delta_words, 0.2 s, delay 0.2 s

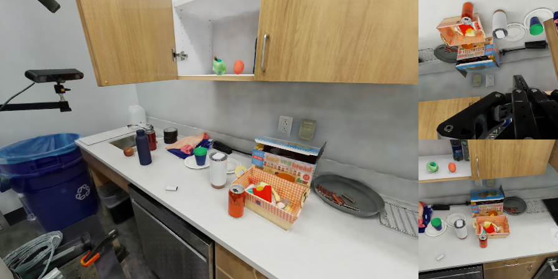R -316 -131 412, 54 75 38, -60 3 80, 0. Camera 531, -1 38 93, 100 2 0

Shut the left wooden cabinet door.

R left 75 up 27 away 62 tipaway 4 cw 6 tipright 4 open 1
